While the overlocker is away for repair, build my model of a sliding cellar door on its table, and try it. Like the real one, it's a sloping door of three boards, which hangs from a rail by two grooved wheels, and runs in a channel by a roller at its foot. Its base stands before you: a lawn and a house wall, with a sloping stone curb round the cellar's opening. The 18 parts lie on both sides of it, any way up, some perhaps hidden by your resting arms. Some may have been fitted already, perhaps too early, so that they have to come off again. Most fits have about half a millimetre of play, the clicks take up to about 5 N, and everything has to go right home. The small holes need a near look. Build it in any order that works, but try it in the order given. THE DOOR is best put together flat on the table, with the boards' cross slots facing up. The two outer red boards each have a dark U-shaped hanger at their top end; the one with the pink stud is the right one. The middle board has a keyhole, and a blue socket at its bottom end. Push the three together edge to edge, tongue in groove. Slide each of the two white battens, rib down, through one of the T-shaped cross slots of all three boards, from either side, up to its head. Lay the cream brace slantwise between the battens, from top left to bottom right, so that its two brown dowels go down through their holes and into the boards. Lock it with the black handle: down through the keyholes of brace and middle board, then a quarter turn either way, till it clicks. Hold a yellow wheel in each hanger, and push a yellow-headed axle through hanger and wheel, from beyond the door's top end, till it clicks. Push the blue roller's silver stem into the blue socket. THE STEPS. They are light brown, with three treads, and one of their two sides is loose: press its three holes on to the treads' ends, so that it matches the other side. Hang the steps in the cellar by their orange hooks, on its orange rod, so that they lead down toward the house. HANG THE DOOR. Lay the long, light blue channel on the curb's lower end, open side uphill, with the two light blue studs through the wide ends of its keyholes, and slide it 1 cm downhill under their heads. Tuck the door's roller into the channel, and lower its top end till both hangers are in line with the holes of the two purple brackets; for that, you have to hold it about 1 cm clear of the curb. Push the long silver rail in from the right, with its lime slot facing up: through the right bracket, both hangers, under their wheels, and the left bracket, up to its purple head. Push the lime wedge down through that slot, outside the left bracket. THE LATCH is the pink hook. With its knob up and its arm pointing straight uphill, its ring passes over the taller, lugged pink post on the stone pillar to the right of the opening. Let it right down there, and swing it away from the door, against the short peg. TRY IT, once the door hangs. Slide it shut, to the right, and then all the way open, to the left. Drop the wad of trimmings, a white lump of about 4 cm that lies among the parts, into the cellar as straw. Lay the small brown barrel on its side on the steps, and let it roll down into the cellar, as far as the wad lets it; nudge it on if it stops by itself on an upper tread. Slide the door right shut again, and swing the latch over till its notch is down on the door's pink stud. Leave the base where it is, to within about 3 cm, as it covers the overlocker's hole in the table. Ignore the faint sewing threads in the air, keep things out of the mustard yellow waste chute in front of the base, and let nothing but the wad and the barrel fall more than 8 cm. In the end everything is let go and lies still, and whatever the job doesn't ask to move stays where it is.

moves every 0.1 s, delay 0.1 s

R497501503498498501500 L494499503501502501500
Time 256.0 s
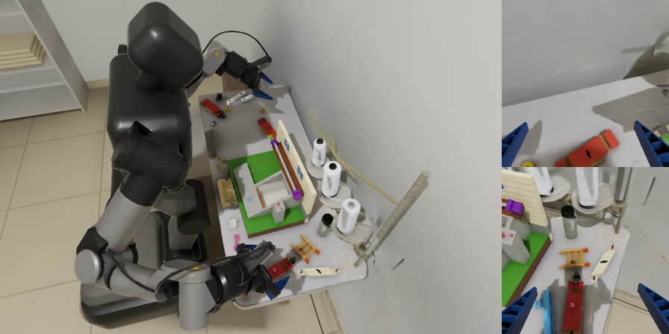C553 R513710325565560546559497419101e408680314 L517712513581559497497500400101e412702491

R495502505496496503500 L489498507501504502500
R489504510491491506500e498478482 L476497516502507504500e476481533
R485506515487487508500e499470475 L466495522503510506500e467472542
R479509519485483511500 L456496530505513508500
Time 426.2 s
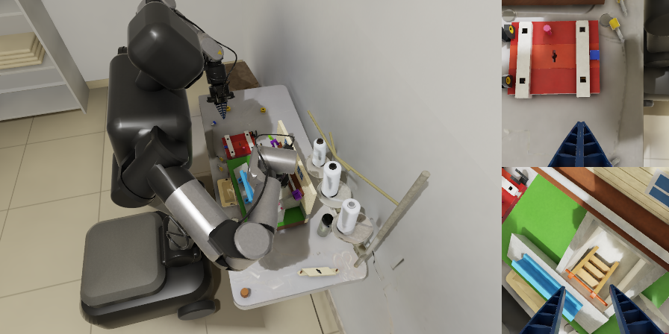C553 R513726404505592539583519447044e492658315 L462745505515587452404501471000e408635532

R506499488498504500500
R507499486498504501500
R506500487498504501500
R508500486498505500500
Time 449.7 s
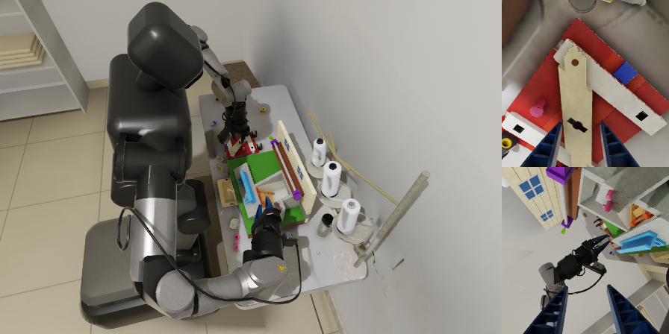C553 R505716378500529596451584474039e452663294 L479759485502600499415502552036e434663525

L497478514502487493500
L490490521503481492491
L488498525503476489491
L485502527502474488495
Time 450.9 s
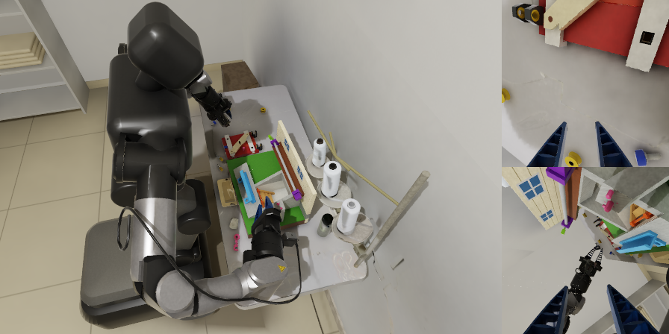C553 R505716378500529596451584474039e452663294 L466757516545587520425549455027e394653525

L480504534492473482500e399546434
L474502545492470480500e413537426
L471502547492470482500e442523435
L478502537490475482500
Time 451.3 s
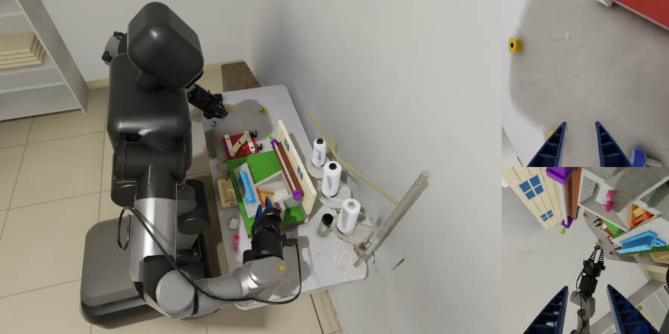C553 R505716378500529596451584474039e452663294 L458758528558576529461557427027e368665506

L484502532489478480500
L482503533489480481500
L484503531488481481500
L484502531487482480500
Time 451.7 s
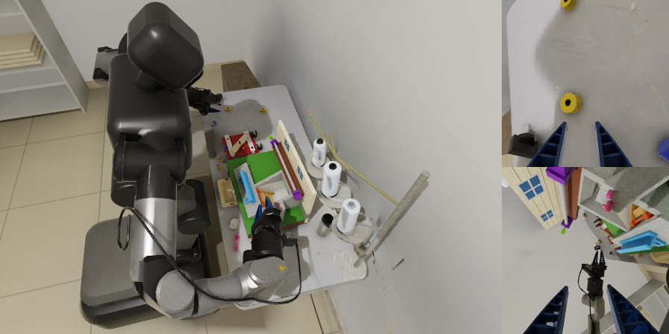C553 R505716378500529596451584474039e452663294 L452759540569563535501547412027e361671493

L485502531487483479500
L485502532487484479500
L486503531486485479500e513505517
L488503527486488481500e517504522
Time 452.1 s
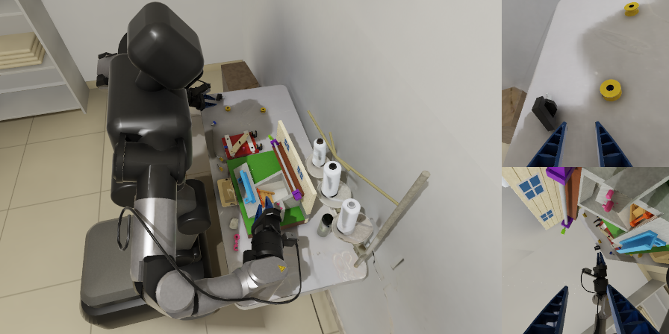C553 R505716378500529596451584474039e452663294 L446760553578547541535522409027e364675492

L489503525487490483500
L493502517492494488500
L497502511495497492500
L500500506497498496500
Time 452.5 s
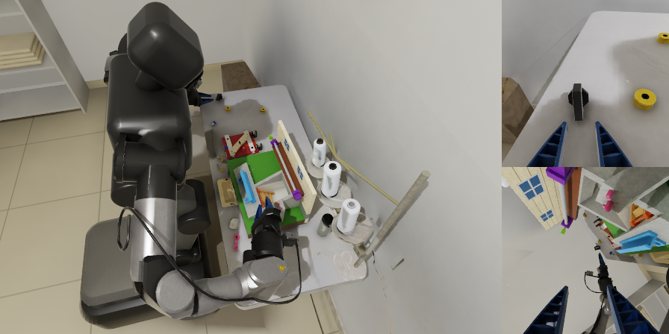C553 R505716378500529596451584474039e452663294 L442761560582537543547501412027e369677498

L501499502
L502498501
L501499502
L501499502
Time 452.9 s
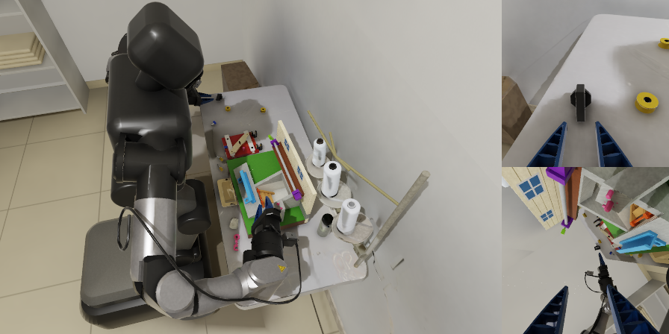C553 R505716378500529596451584474039e452663294 L442761560582537544547500412027e370678498

L501499502
L501499502
L501499501
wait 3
L507502504500502500500
L513503507499502501500
L512502505
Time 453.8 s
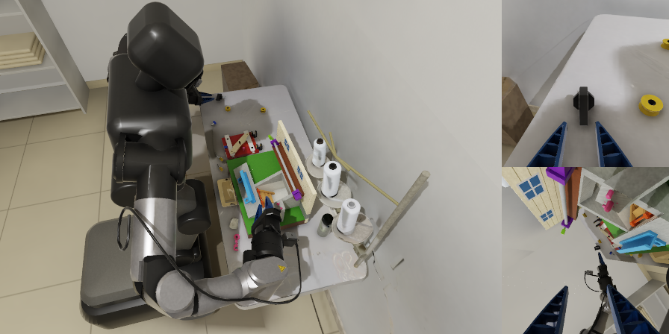C553 R505716378500529596451584474039e452663294 L445762563582538543546500411027e372679500

L509504503
L508506503
L508505502
L506504501
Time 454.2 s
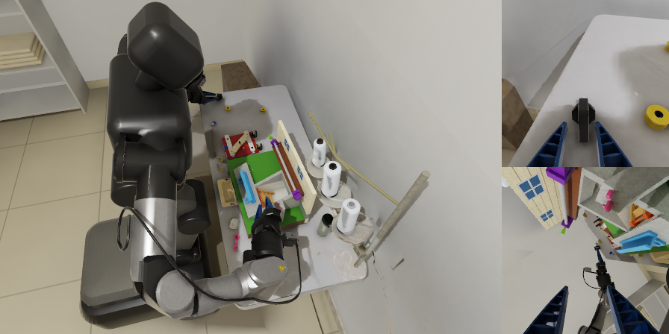C553 R505716378500529596451584474039e452663294 L448763564582538542546500411027e375680502

L505504501
L504503501
L504503501
L504504501
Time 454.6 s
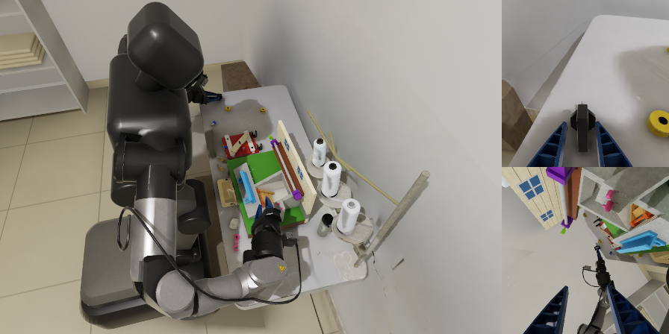C553 R505716378500529596451584474039e452663294 L450764565582538543546500411027e377681503

L504504501
L502503500500501501474
L501501498500501500474
L500501499500501500488
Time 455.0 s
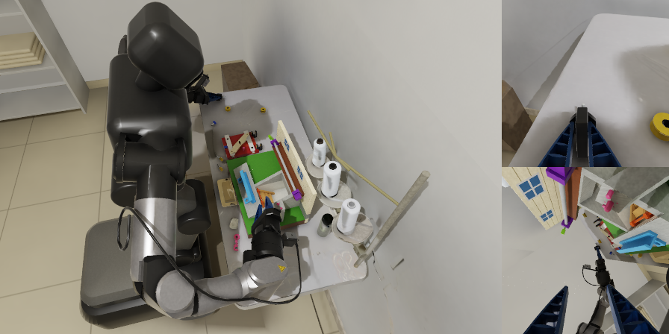C553 R505716378500529596451584474039e452663294 L451764566582538542545500411010e378681503

L500501499500500500491
L500501498500500500491
L500501498500500500491
hold
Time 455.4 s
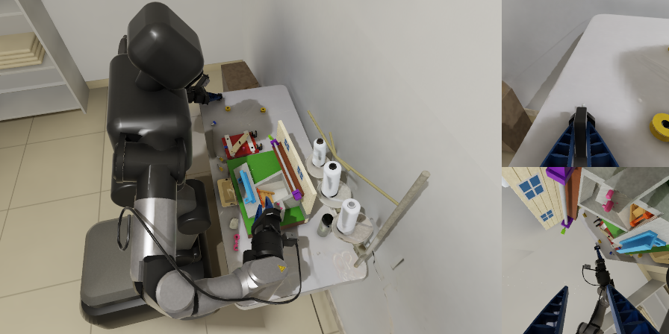C553 R505716378500529596451584474039e452663294 L451764566582538542545500411010e377681503

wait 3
L499495500
L500490500
L502480499501501502491
L503473496502502504491
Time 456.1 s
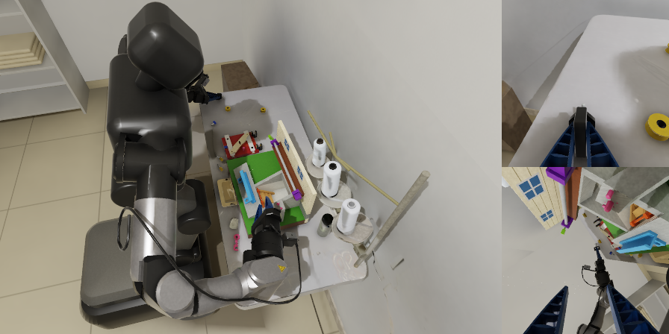C553 R505716378500529596451584474039e452663294 L451761564582539542545501411010e374678502

L506474485505504509491
L508480476508506514491
L513486467509510518491
L515492462510513522491
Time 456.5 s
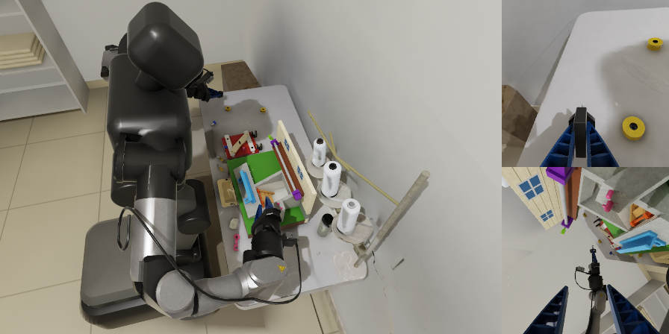C553 R505716378500529596451584474039e452663294 L454754555576553538533520408010e365670499

L518492459510514522491
L517492459510515522491
L518493459509517521491
L519493458508519521491
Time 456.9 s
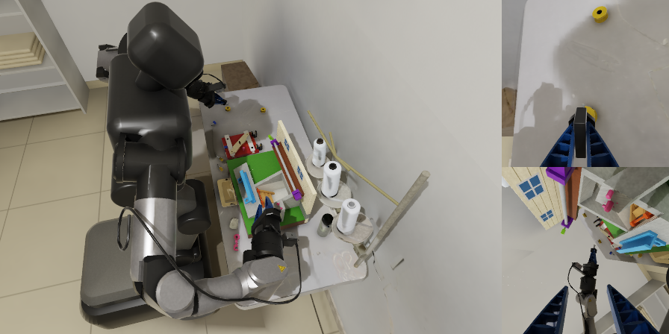C553 R505716378500529596451584474039e452663294 L460752538562572532502539408010e365668500

L520494457507520521491
L521493457506521520491e532504531
L521494456504523519491e540506531
L521493456503523518491
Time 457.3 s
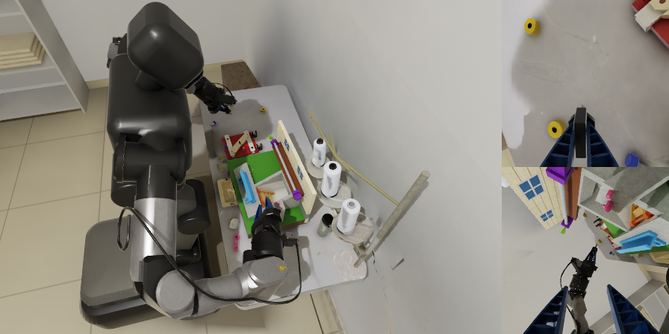C553 R505716378500529596451584474039e452663294 L466751520544587522461541417010e377668512

L520493458502523518491
L521493457501524517491
L522493458500525516491
L521493458498525516491e570504512
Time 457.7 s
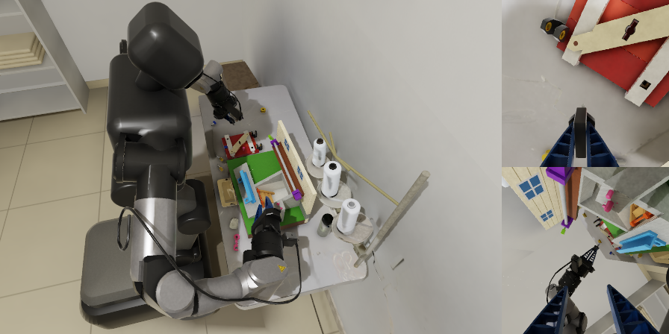C553 R505716378500529596451584474039e452663294 L473749502524596512426526438010e401672521

L521495460497524515491e568501506
L520496465498524514491
L516503470497518510491
L512509479498513507491
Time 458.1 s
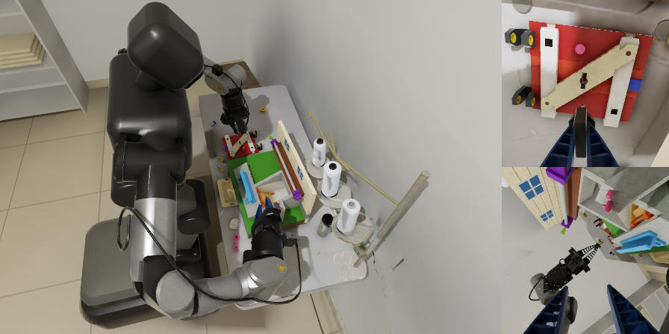C553 R505716378500529596451584474039e452663294 L480749487506600502407506465010e424673523

L504512489499506504491e521495498
L503510496499502501491e512491502
L500505502
hold
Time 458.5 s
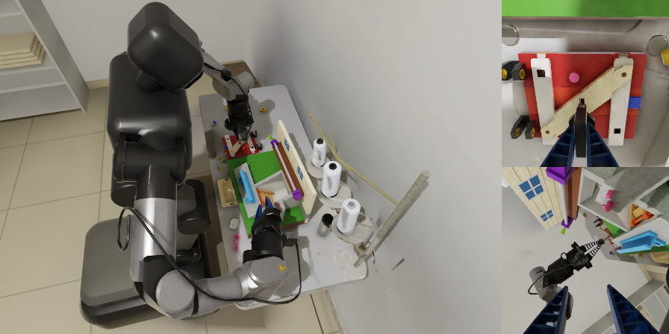C553 R505716378500529596451584474039e452663294 L481753484502600500405502470010e431672522

hold
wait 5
L501501500
L501502500
L501503500
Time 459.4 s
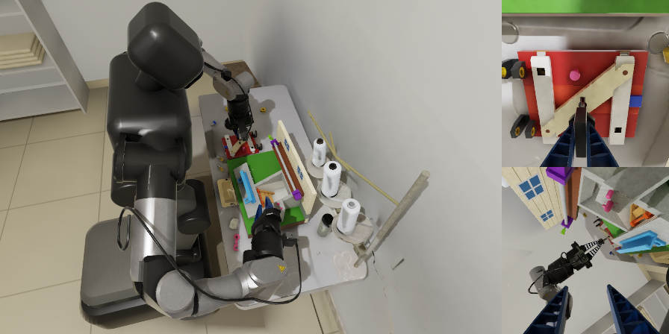C553 R505716378500529596451584474039e452663294 L481753484502600500405502470010e432670522

L501505499e508486505
L500506499e510484505
L500505503
L500506501
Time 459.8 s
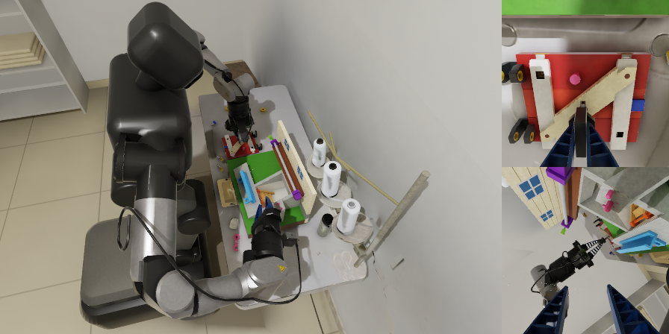C553 R505716378500529596451584474039e452663294 L481756484502600500404502470010e434667523

L501504500
L500504500e506491502
L500505500e507489503
L500505502
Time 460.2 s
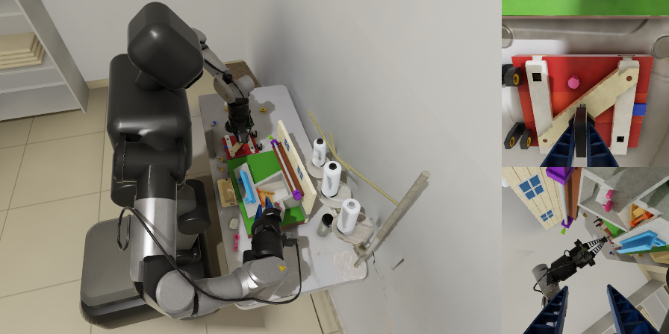C553 R505716378500529596451584474039e452663294 L481757484502600500404502470010e435666523

L500504500
L500504500
L500506500e504496500
L500507500e505495500
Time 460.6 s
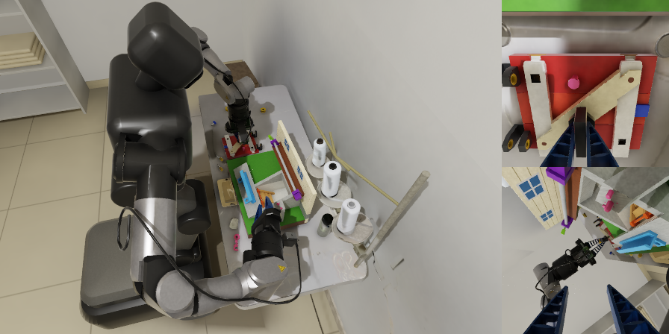C553 R505716378500529596451584474039e452663294 L481759484502600499405502470010e436665523

L500503501
L500503501
L500505501
L500506500
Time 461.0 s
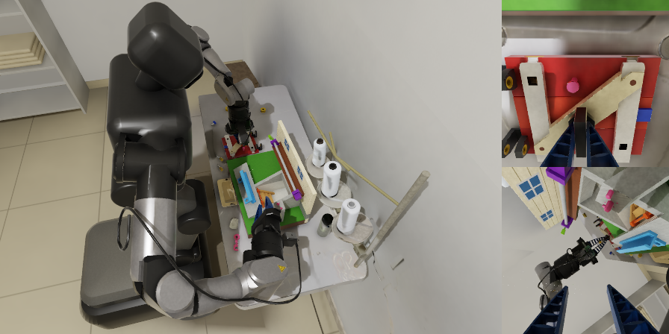C553 R505716378500529596451584474039e452663294 L481761484502600500405502470010e437665523

L500505499
L500503499
L500500500
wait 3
L500500500500512500492
L500500499500524500492
